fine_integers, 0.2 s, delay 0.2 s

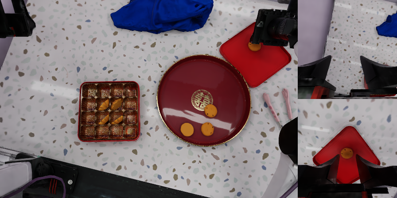R 577 -268 46, 51 8 -85, 15 -99 0, 52. L 370 416 219, 68 15 -71, 22 -98 0, 89. Camera 145 19 735, 21 4 -98, 22 -97 1
57667,-26811,4565,-29773,-2266,-8350,5184,37050,41616,21939,-28215,-3132,-11510,8920

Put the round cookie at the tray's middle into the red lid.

52236,-24734,8932,-30181,-2268,-7111,5832,37057,41602,21926,-28219,-3129,-11509,8920
